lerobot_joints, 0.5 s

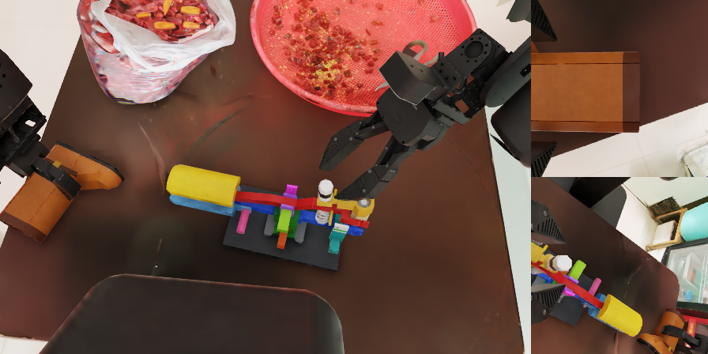R joints -69 -63 65 -109 -36 21 85, 376 -125 225, -33 58 -75, 90 43 -7, 49. L joints -104 58 -119 -83 -71 -71 -14, 411 403 32, 1 0 -100, 35 94 0, 108. Camera 73 -45 819, 45 4 -89, 9 -100 0
{"right_j1.pos": -68.8, "right_j2.pos": -63.0, "right_j3.pos": 65.3, "right_j4.pos": -108.9, "right_j5.pos": -35.7, "right_j6.pos": 21.2, "right_j7.pos": 84.8, "right_grip.pos": 46, "left_j1.pos": -103.5, "left_j2.pos": 57.8, "left_j3.pos": -119.1, "left_j4.pos": -83.2, "left_j5.pos": -70.8, "left_j6.pos": -70.6, "left_j7.pos": -13.5, "left_grip.pos": 100}

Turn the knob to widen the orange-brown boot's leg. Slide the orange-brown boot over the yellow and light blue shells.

{"right_j1.pos": -67.9, "right_j2.pos": -62.5, "right_j3.pos": 65.9, "right_j4.pos": -110.2, "right_j5.pos": -35.3, "right_j6.pos": 21.7, "right_j7.pos": 83.1, "right_grip.pos": 46, "left_j1.pos": -101.5, "left_j2.pos": 57.2, "left_j3.pos": -119.5, "left_j4.pos": -82.4, "left_j5.pos": -72.0, "left_j6.pos": -68.5, "left_j7.pos": -12.6, "left_grip.pos": 100}
